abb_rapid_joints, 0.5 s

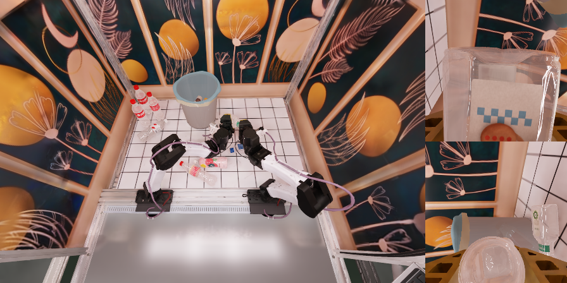R joints 36 59 29 15 29 93, 328 -182 227, 97 7 -23, -22 -10 -97, 39. L joints -59 120 71 48 -42 -107, 383 -117 207, 95 -30 -2, 10 26 96, 56. Camera -211 -42 954, 51 3 -86, 0 -100 -3
T_ROB_R: MoveAbsJ [35.8,58.8,29.2,14.9,29.3,92.6], vmax, fine, tool0;
T_ROB_R: g_MoveTo 39.4;
T_ROB_L: MoveAbsJ [-58.9,119.9,71.1,48.0,-41.9,-107.0], vmax, fine, tool0;
T_ROB_L: g_MoveTo 55.6;

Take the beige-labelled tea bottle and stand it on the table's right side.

T_ROB_R: MoveAbsJ [35.8,58.6,29.0,14.9,29.3,92.7], vmax, fine, tool0;
T_ROB_R: g_MoveTo 33.6;
T_ROB_L: MoveAbsJ [-58.9,119.9,71.1,48.0,-41.9,-106.9], vmax, fine, tool0;
T_ROB_L: g_MoveTo 78.6;
